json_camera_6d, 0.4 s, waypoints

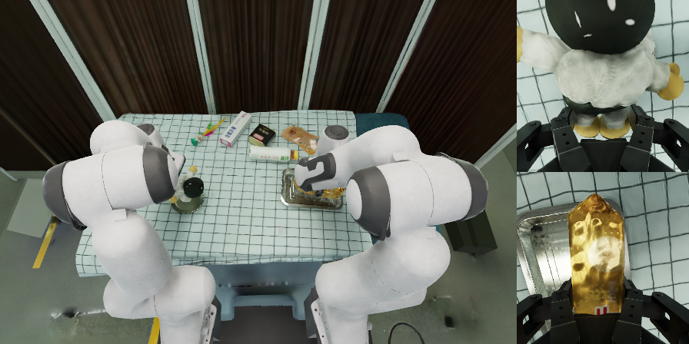R 228 57 1171, 1 52 85, -24 83 -51, 47. L -341 49 1201, 1 53 85, -21 83 -52, 58. Camera 1123, -1 -52 -85
{"right": {"position": [0.228, 0.057, 1.171], "rotation": [0.970, 0.202, -0.136, -0.243, 0.827, -0.507], "gripper": 0.047}, "left": {"position": [-0.341, 0.049, 1.201], "rotation": [0.977, 0.179, -0.117, -0.214, 0.829, -0.516], "gripper": 0.058}}

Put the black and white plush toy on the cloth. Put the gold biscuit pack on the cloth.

{"right": {"position": [0.228, 0.057, 1.169], "rotation": [0.972, 0.195, -0.128, -0.233, 0.826, -0.514], "gripper": 0.007}, "left": {"position": [-0.341, 0.047, 1.189], "rotation": [0.979, 0.173, -0.108, -0.204, 0.831, -0.517], "gripper": 0.018}}
